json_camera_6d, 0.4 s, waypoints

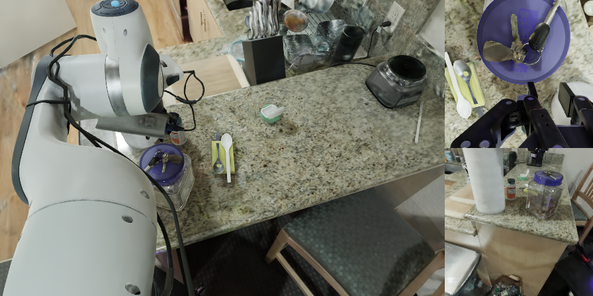R -167 -33 721, -2 52 85, -99 -15 7, 31. Camera 804, 0 -54 -84
{"arm": {"position": [-0.167, -0.033, 0.721], "rotation": [-0.170, 0.837, -0.520, -0.985, -0.155, 0.072], "gripper": 0.031}}

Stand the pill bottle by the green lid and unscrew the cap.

{"arm": {"position": [-0.154, -0.081, 0.785], "rotation": [0.336, 0.797, -0.501, -0.942, 0.282, -0.182], "gripper": 0.030}}
